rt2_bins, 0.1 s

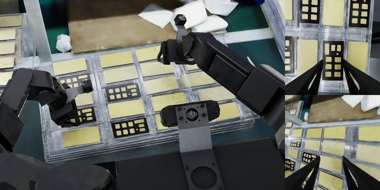R 624 -82 92, 47 38 -79, 17 -92 -35, 59. L 496 215 34, 4 -40 -91, -99 -11 0, 53. Camera -355 150 1170, 62 -10 -78, -16 -99 0

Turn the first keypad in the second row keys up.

0 134 128 124 122 123 127 101 128 127 128 128 128 128 138
